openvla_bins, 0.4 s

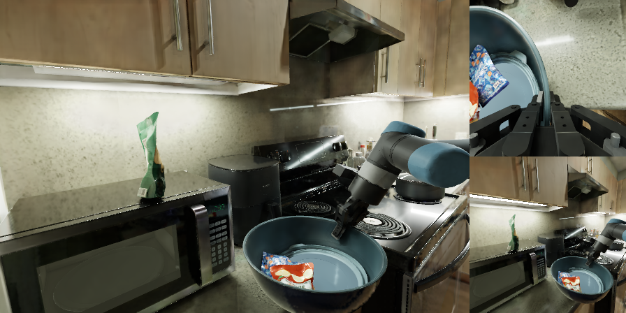R 276 197 600, -39 88 27, 79 17 59, 6. Camera 450, -5 -99 -14

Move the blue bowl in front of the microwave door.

128 128 129 128 128 128 1
